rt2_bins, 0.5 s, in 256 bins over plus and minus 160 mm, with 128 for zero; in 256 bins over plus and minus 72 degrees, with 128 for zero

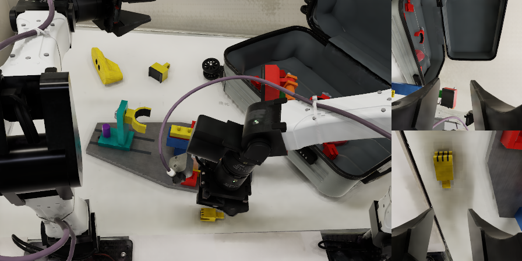R 94 8 63, 4 14 -99, 99 -11 2, 44. L 367 192 336, 61 -78 -17, 8 -15 98, 38. Camera -252 190 710, 63 -15 -76, -8 -99 13

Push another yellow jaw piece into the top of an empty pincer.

0 128 126 124 127 128 128 126 128 128 128 128 128 128 142
